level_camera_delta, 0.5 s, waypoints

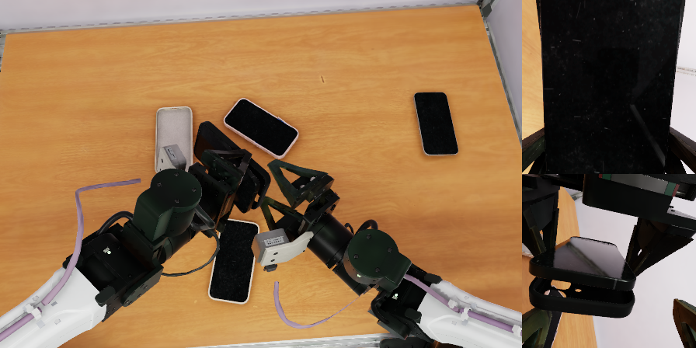R 13 601 202, -69 7 72, 17 -95 26, 91. L -43 620 229, 53 52 68, 29 -86 43, 75. Camera 816, -1 94 35, 100 1 0

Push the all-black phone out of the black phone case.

R501506512493508503501 L493491532518481500485
